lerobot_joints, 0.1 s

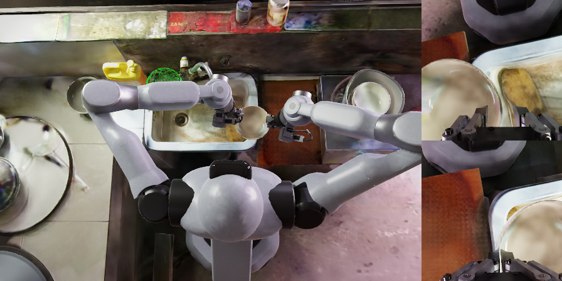R joints -103 -42 57 132 -2 12 -41, 310 -145 166, 7 25 -97, 17 95 25, 3. L joints 138 58 -100 -115 2 -18 60, 334 -13 165, -4 -19 -98, 17 97 -20, 34. Camera -28 -6 1487, 21 7 -98, 1 -100 -6
{"right_j1.pos": -103.2, "right_j2.pos": -42.2, "right_j3.pos": 57.4, "right_j4.pos": 131.6, "right_j5.pos": -2.2, "right_j6.pos": 11.7, "right_j7.pos": -40.5, "right_grip.pos": 3, "left_j1.pos": 138.3, "left_j2.pos": 57.9, "left_j3.pos": -99.8, "left_j4.pos": -114.8, "left_j5.pos": 2.5, "left_j6.pos": -17.7, "left_j7.pos": 59.5, "left_grip.pos": 38}

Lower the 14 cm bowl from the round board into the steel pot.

{"right_j1.pos": -103.2, "right_j2.pos": -42.2, "right_j3.pos": 57.5, "right_j4.pos": 131.6, "right_j5.pos": -2.2, "right_j6.pos": 11.7, "right_j7.pos": -40.5, "right_grip.pos": 0, "left_j1.pos": 134.0, "left_j2.pos": 55.4, "left_j3.pos": -101.9, "left_j4.pos": -115.9, "left_j5.pos": -2.9, "left_j6.pos": -19.7, "left_j7.pos": 62.7, "left_grip.pos": 38}
